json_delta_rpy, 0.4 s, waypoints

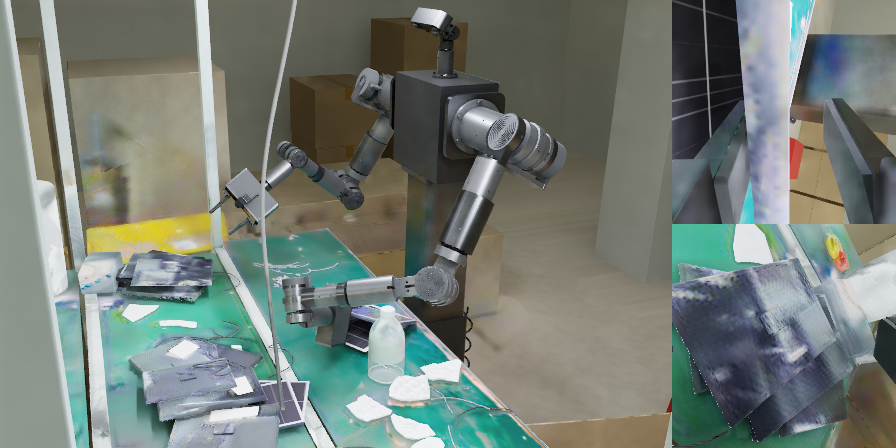R 566 -290 212, 83 12 -54, 51 -55 67, 80. L 313 158 76, -72 -60 -36, -27 -24 93, 25. Camera 951 1735 944, -32 -88 -34, -94 35 0

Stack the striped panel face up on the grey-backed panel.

{"right": {"position": {"x": -0.1, "y": 0.1, "z": -0.1}, "rotation": {"roll": 0.1, "pitch": 0.0, "yaw": 0.0}, "grip": 1.00}, "left": {"position": {"x": 0.1, "y": -0.3, "z": 0.1}, "rotation": {"roll": 0.1, "pitch": 0.1, "yaw": 0.2}, "grip": 1.00}}
